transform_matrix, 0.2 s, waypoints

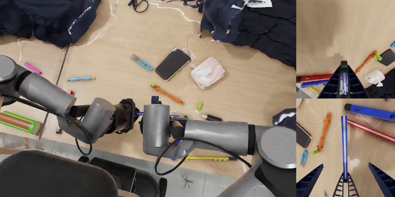R 301 -112 115, 26 4 -97, -95 -17 -26, 101. L 303 -47 73, 30 -29 -91, 95 17 26, 12. Camera 189 -120 911, 21 6 -98, 26 -97 0
right matrix: 0.180 -0.949 0.258 0.301 -0.984 -0.174 0.043 -0.112 0.004 -0.261 -0.965 0.115; gripper: 0.101
left matrix: -0.074 0.950 0.303 0.303 0.942 0.166 -0.291 -0.047 -0.326 0.264 -0.908 0.073; gripper: 0.012

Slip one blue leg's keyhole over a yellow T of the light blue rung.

right matrix: 0.178 -0.950 0.256 0.301 -0.984 -0.173 0.043 -0.112 0.004 -0.260 -0.966 0.115; gripper: 0.098
left matrix: -0.074 0.951 0.300 0.302 0.942 0.166 -0.293 -0.048 -0.328 0.261 -0.908 0.072; gripper: 0.000
